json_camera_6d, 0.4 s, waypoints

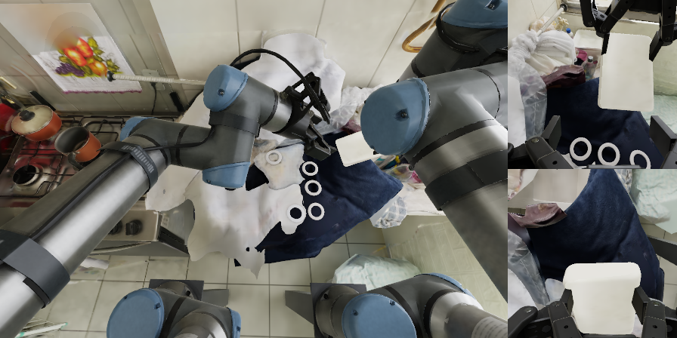R 292 -70 540, 4 40 91, 8 91 -41, 61. L 179 -82 550, 76 16 63, 21 86 -46, 88. Camera 901, -1 -47 -88
{"right": {"position": [0.292, -0.070, 0.540], "rotation": [0.996, -0.087, -0.004, 0.078, 0.911, -0.405], "gripper": 0.061}, "left": {"position": [0.179, -0.082, 0.550], "rotation": [0.614, -0.482, -0.625, 0.205, 0.862, -0.464], "gripper": 0.088}}

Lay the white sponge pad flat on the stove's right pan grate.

{"right": {"position": [0.292, -0.071, 0.540], "rotation": [0.996, -0.088, -0.004, 0.079, 0.911, -0.404], "gripper": 0.021}, "left": {"position": [0.202, -0.058, 0.531], "rotation": [0.642, -0.439, -0.629, 0.143, 0.874, -0.464], "gripper": 0.088}}
